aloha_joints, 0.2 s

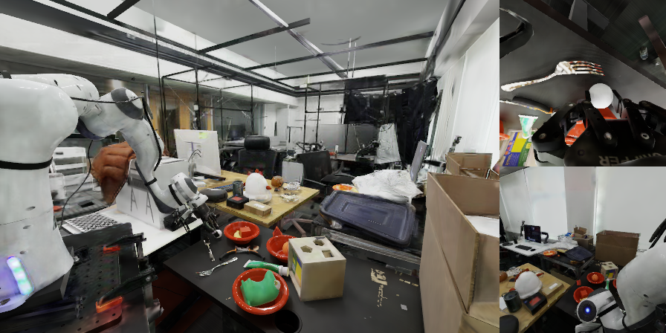R joints 64 75 -31 -96 -19 165 109, 556 281 28, 41 -36 -83, 62 79 -4, 38. Camera 169 -561 548, 56 81 -20, 82 -57 0
[1.125, 1.314, -0.543, -1.680, -0.336, 2.873, 1.906, 0.44]

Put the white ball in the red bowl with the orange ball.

[1.194, 1.134, -0.573, -1.865, -0.352, 2.855, 1.881, 0.00]
